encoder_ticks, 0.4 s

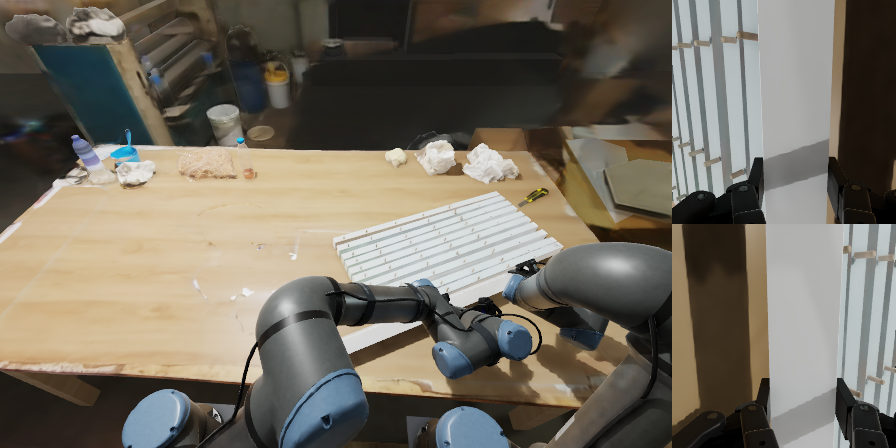R joints -125 -117 -122 -7 125 -142, 487 -616 61, 60 28 -75, 68 32 66, 44. L joints -154 -134 -80 -55 132 1, 351 -326 62, 61 28 -74, -68 -31 -67, 43. Camera -117 -63 913, 70 5 -71, 6 -100 -1
631,718,659,1971,3466,427,44,291,519,1136,1425,3553,2054,43

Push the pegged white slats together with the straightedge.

631,704,661,1984,3467,427,2,292,510,1135,1436,3553,2055,3
